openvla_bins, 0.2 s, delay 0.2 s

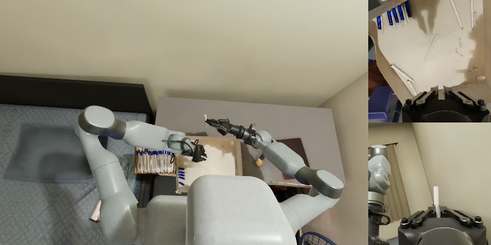R 116 -9 1064, -95 -31 -7, 22 -79 57, 9. L 118 196 1129, 50 39 77, 28 -92 28, 13. Camera 1289, 1 -36 -93

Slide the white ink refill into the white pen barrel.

128 128 128 128 128 128 0 130 143 142 128 128 154 37
